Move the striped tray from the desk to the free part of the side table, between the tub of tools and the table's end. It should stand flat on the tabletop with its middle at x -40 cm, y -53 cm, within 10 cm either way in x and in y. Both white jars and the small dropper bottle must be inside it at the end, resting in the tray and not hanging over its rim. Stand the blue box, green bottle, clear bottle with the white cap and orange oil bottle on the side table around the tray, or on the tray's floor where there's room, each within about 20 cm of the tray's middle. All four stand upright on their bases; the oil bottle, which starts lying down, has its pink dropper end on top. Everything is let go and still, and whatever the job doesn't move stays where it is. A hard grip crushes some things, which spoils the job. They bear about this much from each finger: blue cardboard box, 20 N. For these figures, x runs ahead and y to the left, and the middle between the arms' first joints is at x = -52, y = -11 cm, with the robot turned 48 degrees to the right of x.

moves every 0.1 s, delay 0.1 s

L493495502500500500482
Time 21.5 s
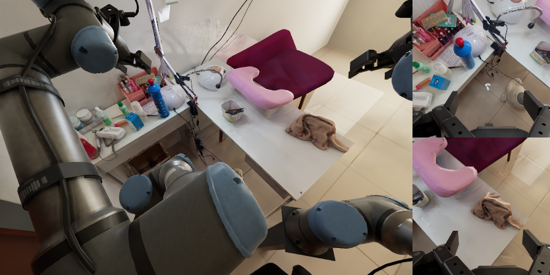C555 R613585354508587548599500483087 L432586384508588547599500483088

L486490503500500500482
L468488508500499500483
L456490512500498499500
L445501516497484496500
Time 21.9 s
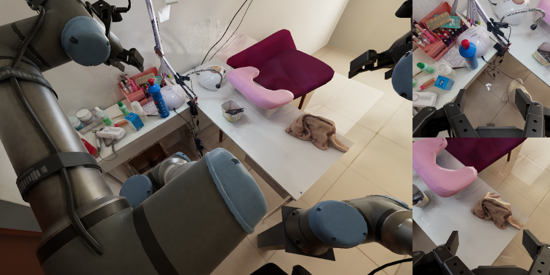C555 R613585354508587548599500483087 L423582387507588547599500484070

L445510517495471493500
L444525519493461492500
L443532519493461492500
L443540520493461491500
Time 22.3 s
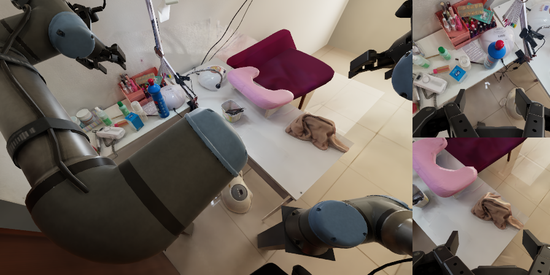C555 R613585354508587548599500483087 L403589393497591542597492525070

L443542520493461490500
L443543520493461491500
L443543520493461491500
L444542520493460492500
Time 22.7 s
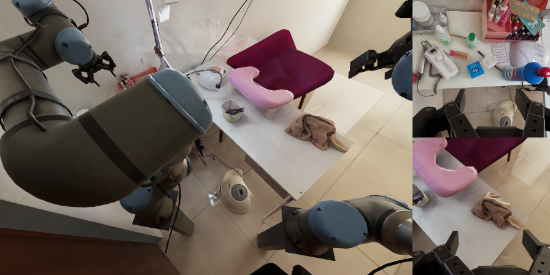C555 R613585354508587548599500483087 L385603399491594532576486564070

L444542520493460491500
L444542520493461491500
L443542520493461491500
L443543520493461491500
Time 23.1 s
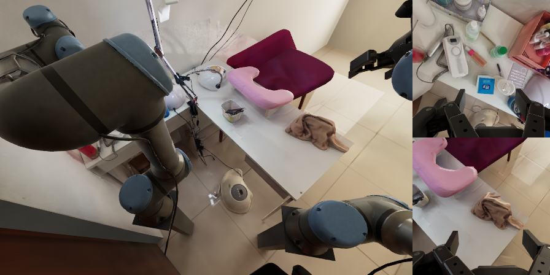C555 R613585354508587548599500483087 L362620407490598516528487595070

L444543520493461491500
L446543519493461491500
L447544519493461492500
L455541516494470494500
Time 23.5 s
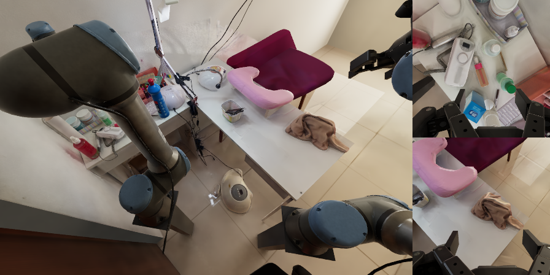C555 R613585354508587548599500483087 L343635414496600504478495598070

L462538513496478495500
L476528508498490497500
L484521506500495499500
L494510503
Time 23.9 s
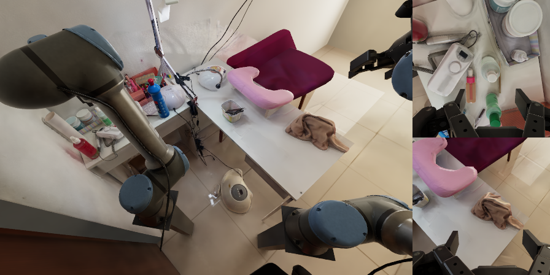C555 R613585354508587548599500483087 L332646418500600500460500592070

L496505501
hold
hold
hold
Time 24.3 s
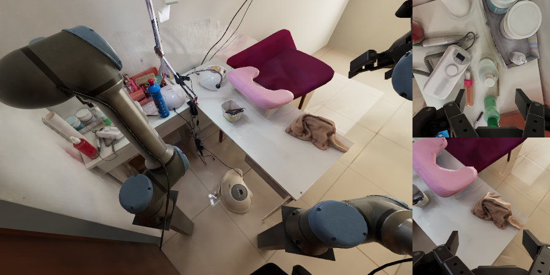C555 R613585354508587548599500483087 L332647418500600500460500592070

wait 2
L500509500
L499519501
L499537501
L498547501
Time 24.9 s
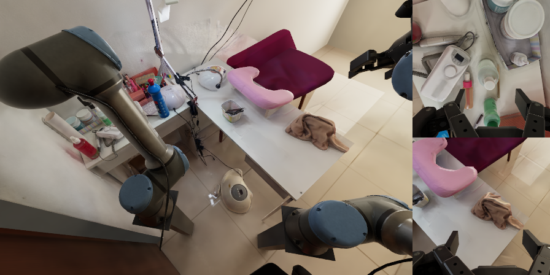C555 R613585354508587548599500483087 L331653419500600500460499592070

L499549500
L498543500
L499532500
L500524500
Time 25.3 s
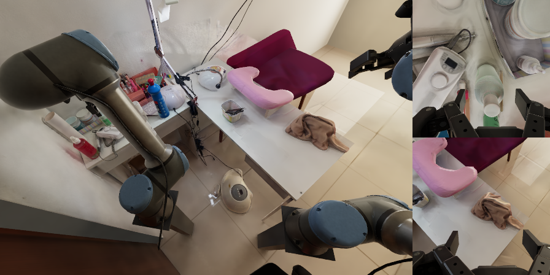C555 R613585354508587548599500483087 L331668419500600500460499592070

L501512500
L501505500
hold
hold
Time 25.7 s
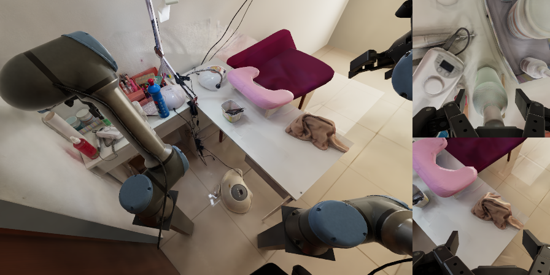C555 R613585354508587548599500483087 L330672419500600500460499592070

L500500500499500500460
L500500500500500500460
L500500500500500500460
L500500500500500500460
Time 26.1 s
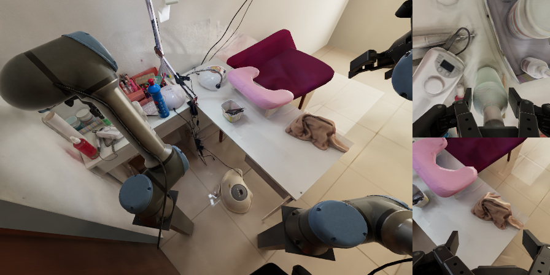C555 R613585354508587548599500483087 L331673419500600500460500592047

L500493499500500500460
L500487499500500500460
L500474500500500500460
L498465501
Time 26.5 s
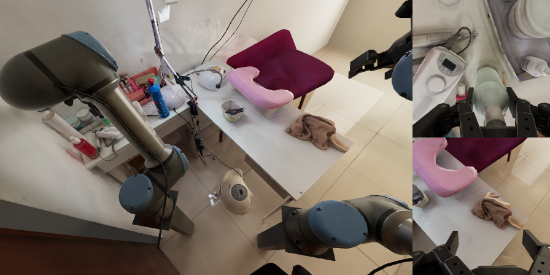C555 R613585354508587548599500483087 L331670419500600500460500592047

L498460501
L499462501
L499470500
L499478500
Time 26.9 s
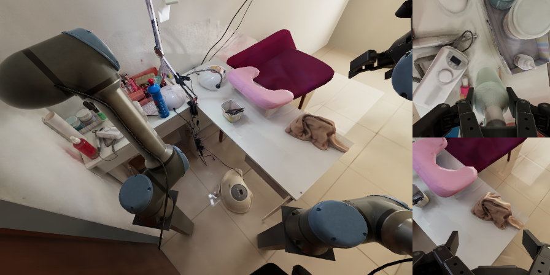C555 R613585354508587548599500483087 L331657419500600500460501592047

L499489500
L499494500
L499497500
L499497500
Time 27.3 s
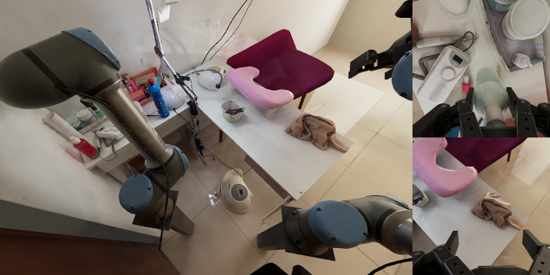C555 R613585354508587548599500483087 L331654419500600500460501592047

L499498500
hold
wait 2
L507494498
L513489496
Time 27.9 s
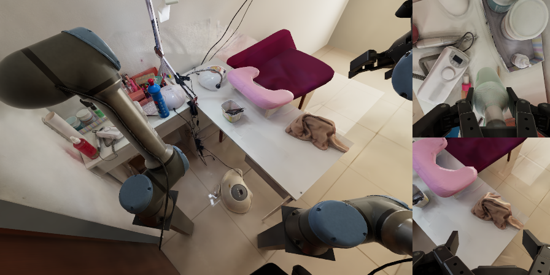C555 R613585354508587548599500483087 L331654419500600500460500592047

L529482490
L540478487
L557477482500504500490
L566479480500507500490
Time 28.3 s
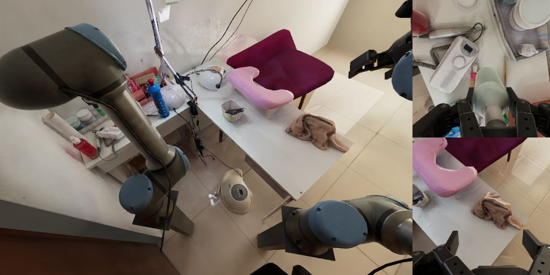C555 R613585354508587548599500483087 L341647415500600500460500592047

L574488478500511500490
L575494479500512499490
L576500479500513499490
L576500479500513500490
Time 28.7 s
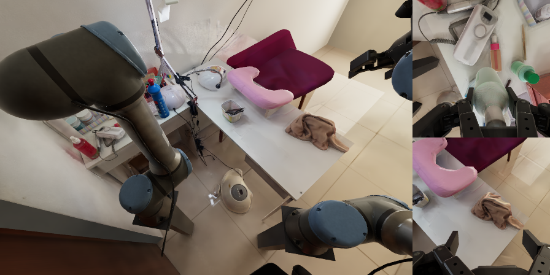C555 R613585354508587548599500483087 L370642407500600500474500597047

L576501479500513500490
L576502479500512500490
L576503481500512500490
L577504481499512500490
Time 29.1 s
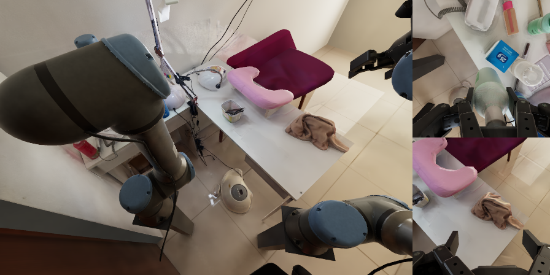C555 R613585354508587548599500483087 L394642400500600500488500599047

L577505483499513500490
L577506483499513500490
L577507485500512500490
L577507487500512500490
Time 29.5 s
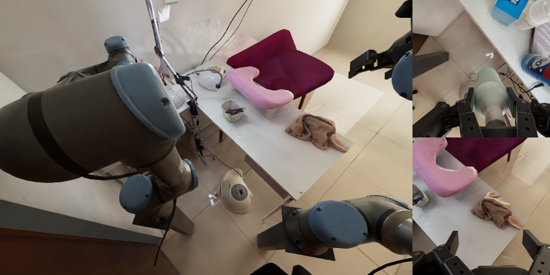C555 R613585354508587548599500483087 L422644394500600500504500600047

L577508488500512499490
L578509488500512499490
L578510489500511500490
L578511490500512500490
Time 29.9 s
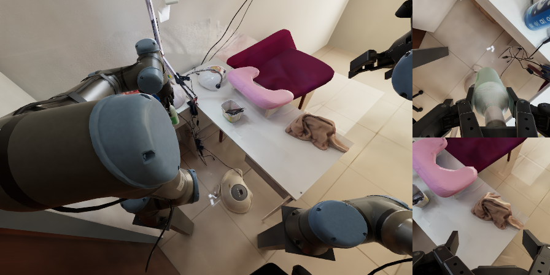C555 R613585354508587548599500483087 L453646390500600501520499598047

L577513492499512500490
L577513494499512500490
L578513495499511500490
L577514496500512500490
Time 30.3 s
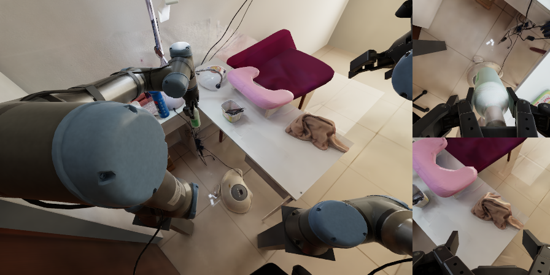C555 R613585354508587548599500483087 L478650388500600500533500594047

L577514497500512500490
L577515498500512500490
L577516499499512500490
L577517500499512500490
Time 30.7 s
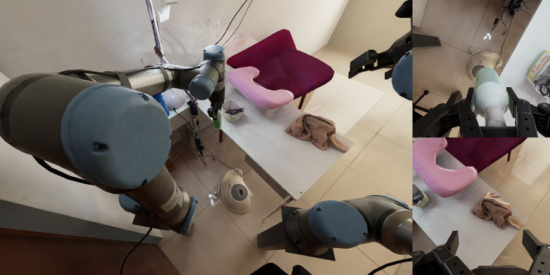C555 R613585354508587548599500483087 L509655387500600501548499587047

L577518501499512500490
L577518502500511500490
L576519504500511500490
L577519505500511500490
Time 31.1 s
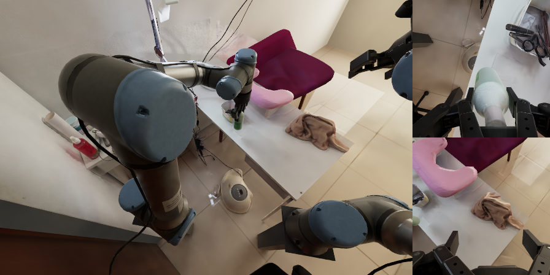C555 R613585354508587548599500483087 L537661388501600500561499580047

L576519506500512501490
L576520505499512501490
L573520505499511501490
L571521504499511500490
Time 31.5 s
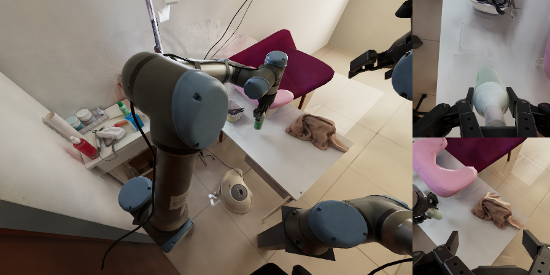C555 R613585354508587548599500483087 L564667391500600500572500570047

L565521504500509500490
L559522504500508500490
L542523504499504501490
L528525503
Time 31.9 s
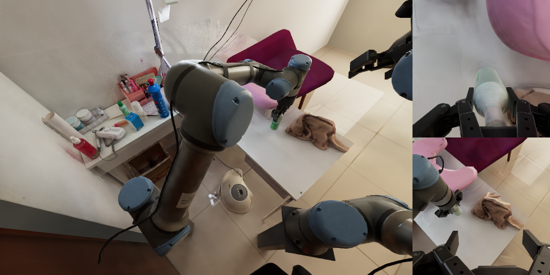C555 R613585354508587548599500483087 L584672393500600501578499563047

L511522501
L505519499
L500511498
L500508498
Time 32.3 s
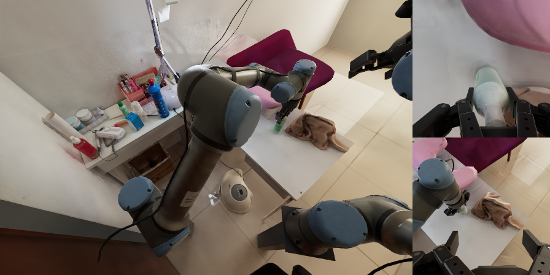C555 R613585354508587548599500483087 L589679394500600500578500562047

L500504498
L500504498
L500504498
L500504498
L500503498
L500502499
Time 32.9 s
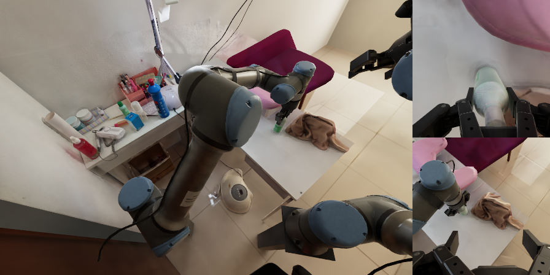C555 R613585354508587548599500483087 L589680394500600500578500562047

hold
hold
hold
hold
L500500500500500500519
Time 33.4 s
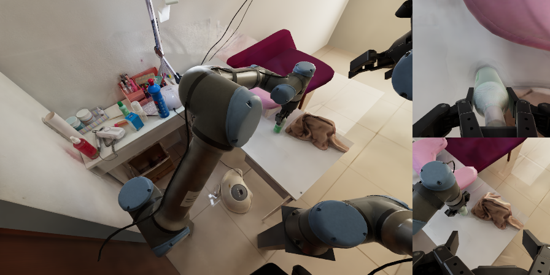C555 R613585354508587548599500483087 L589680394500600500578501562047

L500500500500500500519
L500491500500500500519
L500482500500500500515
L499461500
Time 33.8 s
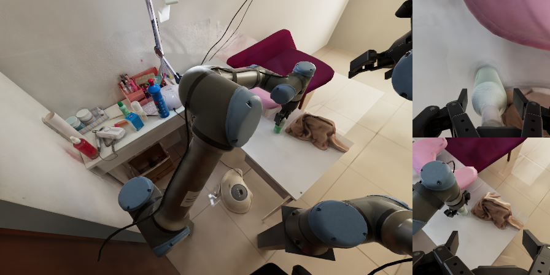C555 R613585354508587548599500483087 L588679393499600499578501562066

L500447501
L487434504
L474432507
L448445505502497500500
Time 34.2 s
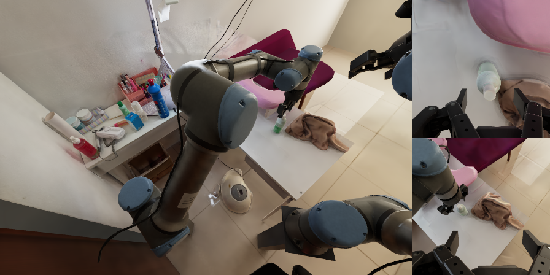C555 R613585354508587548599500483087 L585658394499600499578501562066

L434462501503493501500
L422478496505488502500
L422482495506485502500
L420489491506483503500
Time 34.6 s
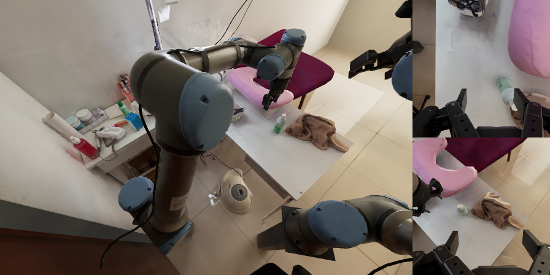C555 R613585354508587548599500483087 L563648394498600503572500570066

L420490491506483503500
L420492490506483503500
L420492491506483503500
L420493492506483503500
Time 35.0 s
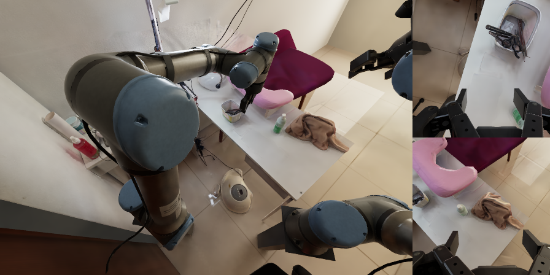C555 R613585354508587548599500483087 L530645390492599510553496585066

L420492494506483503500
L420493495506484503500
L419494496505483504500
L419495497504483505500
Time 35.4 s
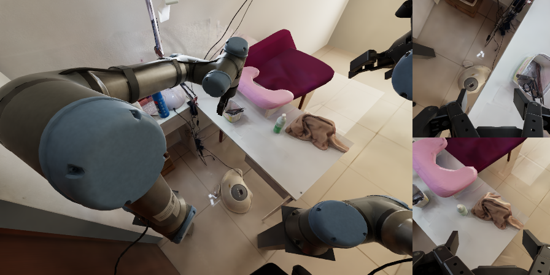C555 R613585354508587548599500483087 L502643387485598514535492593066

L419495498504483505500
L419496500503484505500
L419497501504483505500
L419498503503483506500
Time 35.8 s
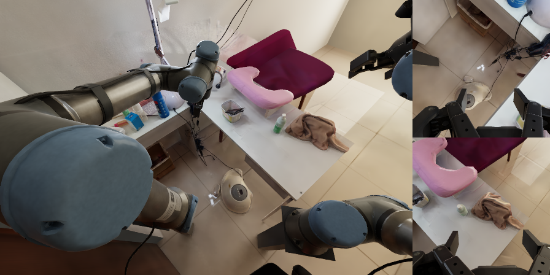C555 R613585354508587548599500483087 L472642387476596514515490598066

L419498502504483506500
L419498506503483506500
L419498507504483506500
L420499512503483506500
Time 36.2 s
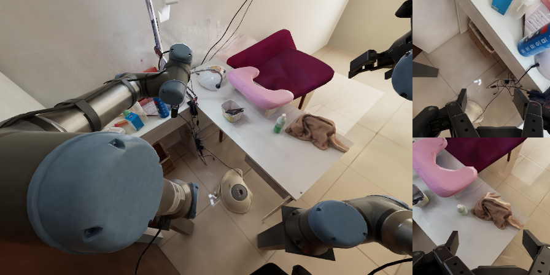C555 R613585354508587548599500483087 L447642389467594512497486599066

L420499513503483506500
L421500517502483506500
L421501519502483506500
L423501523501483506500
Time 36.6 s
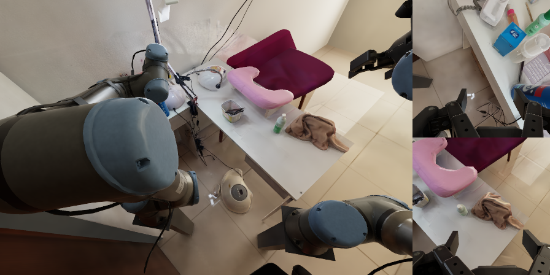C555 R613585354508587548599500483087 L418642394458590507477482596066

L424501525500483507500
L425501529499483507500
L425503531499483507500
L426503533500483506500
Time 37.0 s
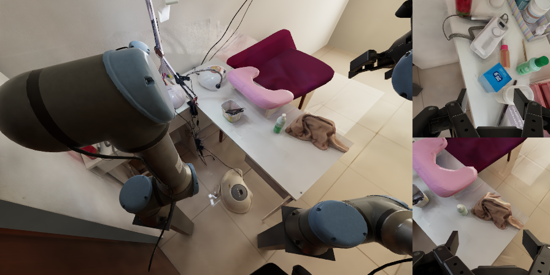C555 R613585354508587548599500483087 L391643403450586497459480589066

L427503534500483506500
L428503534500483507500
L428505533499483507500
L427513527499484506500
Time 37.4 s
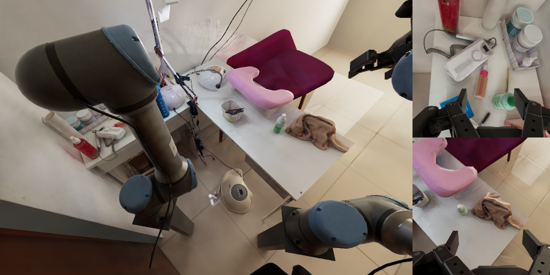C555 R613585354508587548599500483087 L361644417444581484441475577066

L426519523500485505500
L429531512500491503500
L432536506500496502500
L443539498
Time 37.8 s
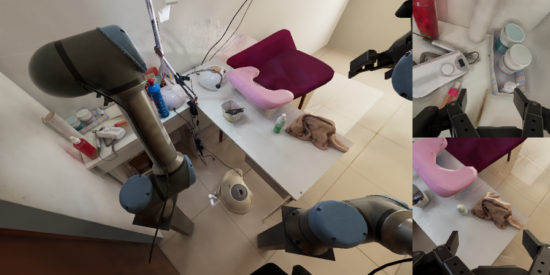C555 R613585354508587548599500483087 L335654423443579476433473569066

L452535497
L469526496
L478517497
L490507498
